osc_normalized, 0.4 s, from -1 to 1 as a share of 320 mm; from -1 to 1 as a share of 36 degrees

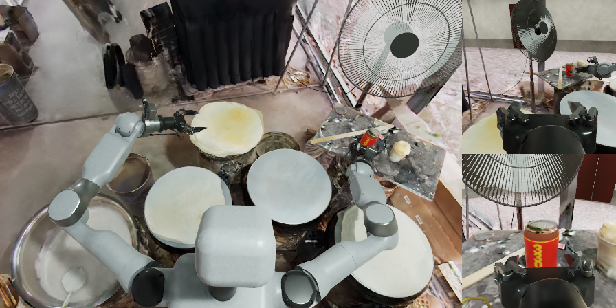R 747 -684 849, 83 -44 -34, -46 -89 0, 86. L 649 126 1095, 40 -85 -34, -90 -43 0, 87. Camera -127 -36 2014, 55 3 -83, 4 -100 -1

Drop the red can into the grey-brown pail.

[0.023, -0.013, -0.011, 0.005, -0.001, -0.001, -0.96, 0.000, 0.000, 0.000, 0.000, 0.000, 0.000, -1.00]
